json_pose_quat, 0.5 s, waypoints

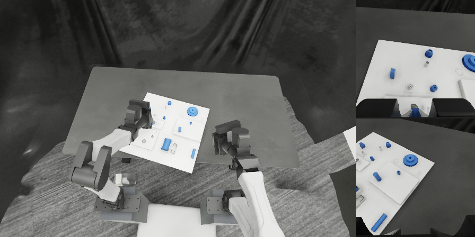R 245 -200 136, 72 26 -64, 34 -94 0, 48. L 397 130 54, 75 -32 -58, -26 -95 18, 9. Camera -92 -14 961, 49 0 -87, 2 -100 1
{"right": {"position": [0.245, -0.200, 0.136], "rotation": [0.074, -0.892, -0.157, -0.418], "gripper": 0.048}, "left": {"position": [0.397, 0.130, 0.054], "rotation": [0.143, 0.884, -0.077, 0.438], "gripper": 0.009}}

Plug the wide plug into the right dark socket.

{"right": {"rotation": [0.075, -0.892, -0.157, -0.417], "gripper": 0.049}, "left": {"position": [0.397, 0.125, 0.050], "rotation": [0.149, 0.889, -0.073, 0.427], "gripper": 0.000}}
